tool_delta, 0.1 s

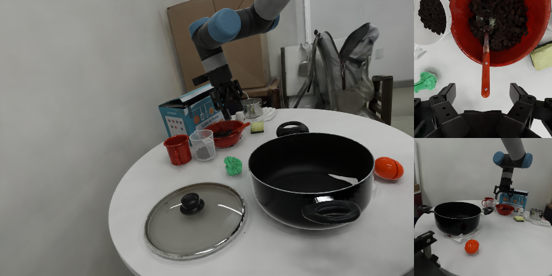R 36 272 787, 19 97 -15, 59 0 81, 77. Camera 405, -9 40 91, 98 21 0

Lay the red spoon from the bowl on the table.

R499505502500497501501
